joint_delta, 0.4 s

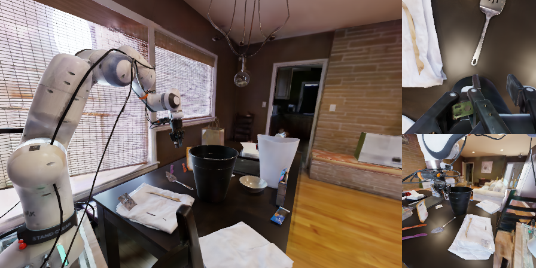R joints -5 21 27 -100 -20 115 100, 613 172 267, 3 -15 -99, 94 34 -3, 39. Camera 8 -625 549, 69 69 -20, 71 -70 3

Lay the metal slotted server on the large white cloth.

R531631437457516690623500
